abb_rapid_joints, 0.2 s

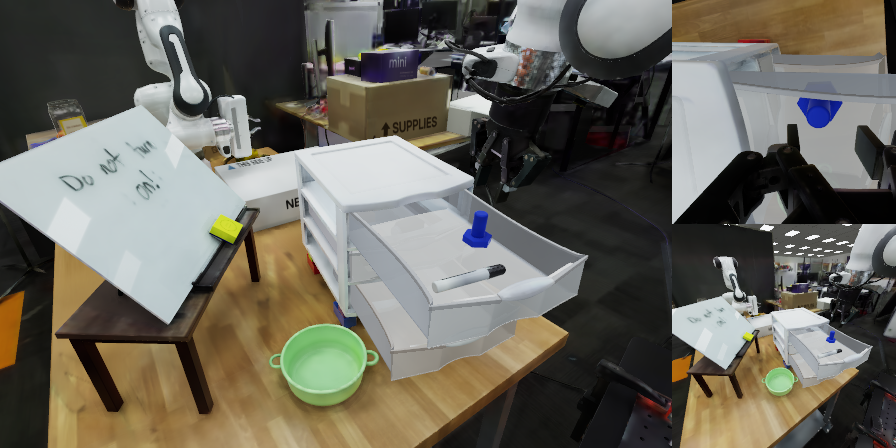R joints 7 -26 -14 -148 -11 132 -66, 432 -55 334, 17 -6 -98, -90 39 -18, 48. Camera 204 510 594, 63 -60 -49, -70 -71 -4
MoveAbsJ [7.4,-26.1,-13.5,-148.0,-11.1,131.8,-65.8], vmax, fine, tool0;
g_MoveTo 47.6;

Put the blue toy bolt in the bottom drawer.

MoveAbsJ [7.1,-21.6,-13.9,-150.3,-11.2,138.2,-65.5], vmax, fine, tool0;
g_MoveTo 48.4;
